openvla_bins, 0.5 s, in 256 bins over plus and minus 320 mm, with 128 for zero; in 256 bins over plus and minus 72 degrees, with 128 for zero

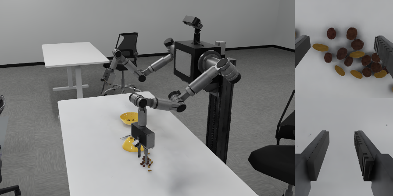R -332 -40 2198, -40 90 18, -33 -32 88, 24. L -25 312 1541, 0 94 34, -53 -29 80, 60. Camera 869, 0 -94 -34

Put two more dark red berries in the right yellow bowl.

128 128 128 128 128 128 70 127 134 130 128 128 128 134
